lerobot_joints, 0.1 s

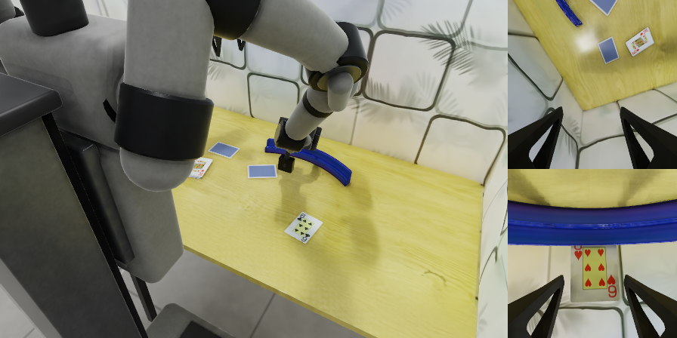R joints -64 19 -112 -69 -71 33 -31, 554 -107 92, 85 2 -52, -1 100 2, 75. L joints -97 13 -107 -40 33 -14 -70, 555 140 303, 1 0 -100, -91 43 -1, 75. Camera -262 -383 644, 68 37 -63, 48 -88 0
{"right_j1.pos": -63.7, "right_j2.pos": 19.4, "right_j3.pos": -112.0, "right_j4.pos": -69.4, "right_j5.pos": -71.4, "right_j6.pos": 32.7, "right_j7.pos": -31.2, "right_grip.pos": 83, "left_j1.pos": -96.6, "left_j2.pos": 12.6, "left_j3.pos": -106.9, "left_j4.pos": -40.1, "left_j5.pos": 33.1, "left_j6.pos": -14.0, "left_j7.pos": -70.1, "left_grip.pos": 83}

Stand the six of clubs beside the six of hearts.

{"right_j1.pos": -65.3, "right_j2.pos": 20.9, "right_j3.pos": -114.0, "right_j4.pos": -73.8, "right_j5.pos": -71.9, "right_j6.pos": 34.7, "right_j7.pos": -33.3, "right_grip.pos": 85, "left_j1.pos": -96.6, "left_j2.pos": 12.6, "left_j3.pos": -106.9, "left_j4.pos": -40.1, "left_j5.pos": 33.1, "left_j6.pos": -14.0, "left_j7.pos": -70.1, "left_grip.pos": 85}
